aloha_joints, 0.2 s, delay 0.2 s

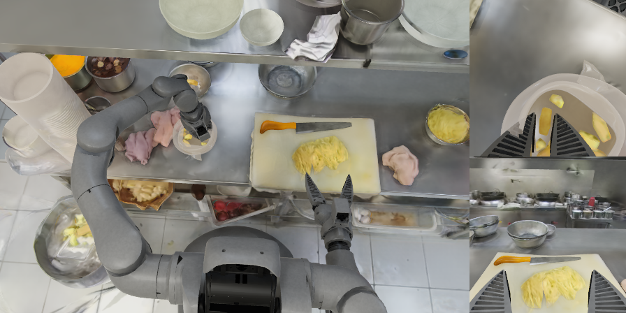R joints -127 4 9 -164 5 -17 7, 343 -261 212, 94 0 -35, 0 -100 1, 119. L joints -35 38 111 -73 8 -24 -55, 558 160 21, 6 -12 -99, -47 87 -13, 25. Camera -47 6 1294, 38 2 -93, 6 -100 0
[-0.610, 0.669, 1.941, -1.279, 0.147, -0.427, -0.963, 0.21, -2.219, 0.071, 0.154, -2.855, 0.080, -0.299, 0.119, 0.99]

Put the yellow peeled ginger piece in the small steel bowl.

[-0.609, 0.673, 1.942, -1.280, 0.155, -0.435, -0.955, 0.11, -2.219, 0.071, 0.154, -2.855, 0.080, -0.299, 0.119, 0.99]
